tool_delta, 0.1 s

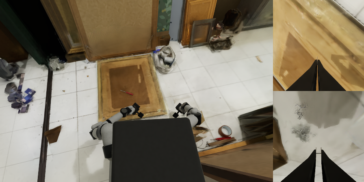R 427 1343 578, 21 96 20, -69 1 72, 10. L -2 1330 593, 37 85 37, -61 52 -59, 1. Camera 1417, -1 86 51, 100 1 0

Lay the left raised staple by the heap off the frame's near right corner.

R508503515499501500497 L503499500500501501499
